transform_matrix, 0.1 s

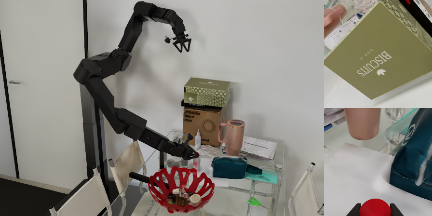R 636 -136 107, 73 56 -40, 61 -79 1, 23. L 456 197 634, 29 -1 -96, -64 74 -20, 99. Camera 975 -1678 961, -31 89 -34, 94 33 0
right matrix: 0.317 0.609 0.727 0.636 0.250 -0.793 0.556 -0.136 0.915 0.005 -0.403 0.107; gripper: 0.023
left matrix: -0.710 -0.640 0.293 0.456 -0.672 0.741 -0.010 0.197 -0.211 -0.204 -0.956 0.634; gripper: 0.099

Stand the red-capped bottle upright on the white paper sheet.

right matrix: 0.326 0.613 0.720 0.635 0.261 -0.790 0.555 -0.136 0.909 0.007 -0.417 0.105; gripper: 0.012
